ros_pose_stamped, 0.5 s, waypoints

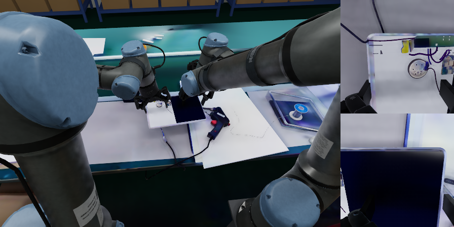R 484 -164 80, -2 20 -98, 10 -97 -20, 88. L 469 -2 80, 2 -20 -98, 11 -97 20, 88. Camera -120 -7 727, 65 -6 -75, -10 -100 0
right_pose: {position: {x: 0.4835, y: -0.1641, z: 0.0796}, orientation: {x: -0.994, y: -0.051, z: 0.007, w: 0.101}}
right_gripper: {position: 0.0876}
left_pose: {position: {x: 0.4687, y: -0.0022, z: 0.0805}, orientation: {x: 0.993, y: 0.055, z: 0.004, w: 0.100}}
left_gripper: {position: 0.0876}

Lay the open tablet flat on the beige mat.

right_pose: {position: {x: 0.4744, y: -0.1297, z: 0.0798}, orientation: {x: -0.993, y: -0.046, z: 0.007, w: 0.105}}
left_pose: {position: {x: 0.4623, y: 0.0266, z: 0.0781}, orientation: {x: 0.994, y: 0.043, z: 0.002, w: 0.105}}
